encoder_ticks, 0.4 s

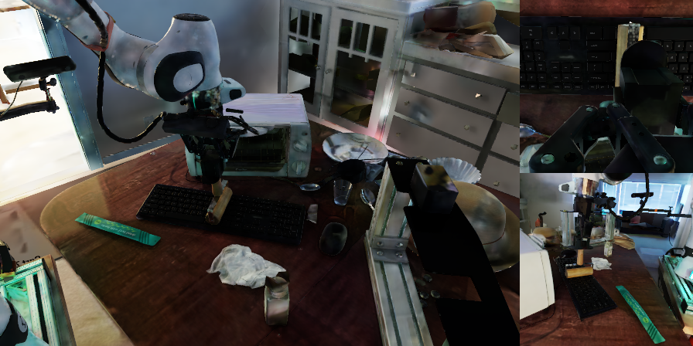R joints 8 4 13 -134 0 144 -23, 495 191 178, 6 4 -100, -69 73 -1, 46. Camera 200 -473 655, 45 69 -57, 84 -54 0
2142,2095,2192,520,2050,3688,1781,46

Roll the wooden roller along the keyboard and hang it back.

2178,2076,2225,480,2059,3712,1844,6
